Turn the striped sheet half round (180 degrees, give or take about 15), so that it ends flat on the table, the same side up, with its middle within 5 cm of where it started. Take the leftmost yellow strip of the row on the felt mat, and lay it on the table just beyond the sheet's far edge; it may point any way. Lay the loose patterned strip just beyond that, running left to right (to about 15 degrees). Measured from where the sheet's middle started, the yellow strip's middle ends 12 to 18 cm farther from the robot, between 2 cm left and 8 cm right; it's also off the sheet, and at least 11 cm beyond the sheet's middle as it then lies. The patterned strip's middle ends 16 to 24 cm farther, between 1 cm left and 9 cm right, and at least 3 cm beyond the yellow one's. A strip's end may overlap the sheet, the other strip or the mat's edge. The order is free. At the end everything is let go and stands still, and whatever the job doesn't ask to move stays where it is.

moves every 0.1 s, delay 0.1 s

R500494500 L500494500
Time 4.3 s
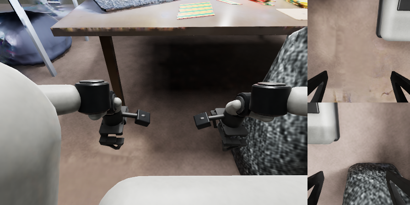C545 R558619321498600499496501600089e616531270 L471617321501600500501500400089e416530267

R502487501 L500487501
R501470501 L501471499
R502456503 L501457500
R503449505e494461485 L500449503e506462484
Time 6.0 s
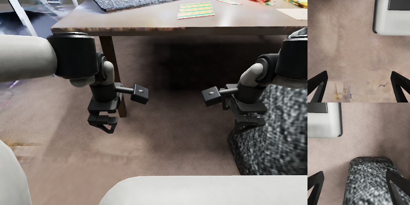C545 R558594321498600498497501600089e613513262 L470593320501600499502499400089e419512259

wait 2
R500493500e500493500 L500493500e500493500
R500486500e500486500 L500486500e500486500
R500481501e501482502 L500482500e499481501
R499482500e503480505 L500484497e497480505
R499480498e503477506 L500481497e497477506
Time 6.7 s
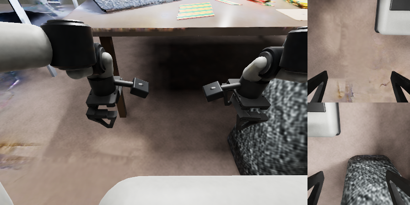C545 R559591321499600500497500600089e612511260 L470589321501600501502501400089e419510257

R499477499e502475505 L500479498e497475505
R499477500e503475505 L500478499e497475505
R499478498e503475506 L500479498e496475506
R499478498e503475505 L500479498e497475505
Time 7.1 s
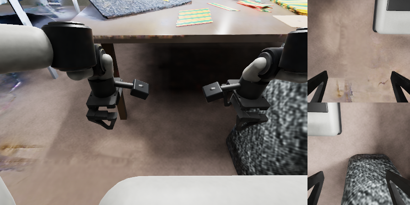C545 R559591321499600500497500600089e613511261 L470590321501600499502499400089e419510258

R498476498e502475504 L500477499e498475503
R499477500e502476504 L500478499e498475504
R499478499e503475505 L500479498e497475505
R499477499e502475504 L500478499e497475504
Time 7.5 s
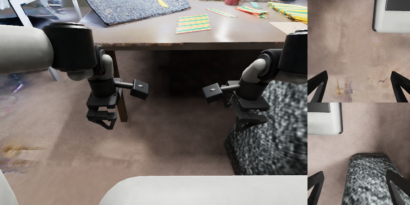C545 R559592321499600499497501600089e613511261 L470589321501600500502500400089e419510258

R499477500e503476505 L500479499e497476505
R500478499e503475505 L500479498e497475505
R499477499e503475504 L500478498e497475504
R499477500e503476505 L500478499e497475505
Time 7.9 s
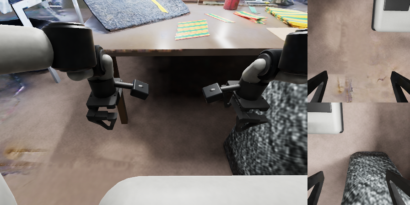C545 R559591321499600500497500600089e613511261 L471589321501600500502500400089e419510258

R499478499e504475506 L500480497e496475506
R499477499e503475505 L499479498e497474505
R498475499e502475503 L500477499e498475503
R499476500e502476504 L500478499e497476504
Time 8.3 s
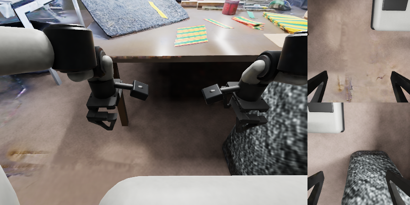C545 R559592321499600499497501600089e613511261 L470589321501600500502500400089e419510258

R499477499e503475504 L500479498e497476505
R499476499e502475504 L500478499e498475504
R499476500e503476504 L500478499e497475504
R499477499e503475505 L500479498e497475505
